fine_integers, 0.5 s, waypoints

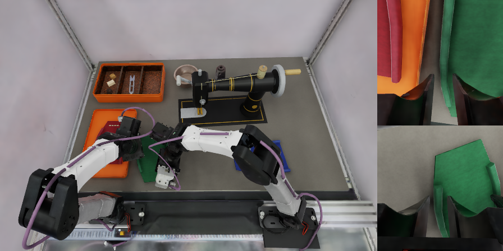R 182 142 27, -31 37 -88, 16 93 33, 26. L 221 262 27, 36 9 -93, 24 -97 0, 27. Camera -100 10 858, 49 4 -87, 2 -100 -4
18213,14214,2671,-1369,-27460,-5158,2645,22102,26218,2709,-30170,-3584,-5801,2696

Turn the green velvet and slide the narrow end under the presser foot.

18264,14253,2262,-1369,-27452,-5166,1924,22041,26206,2351,-30150,-3703,-5815,1890
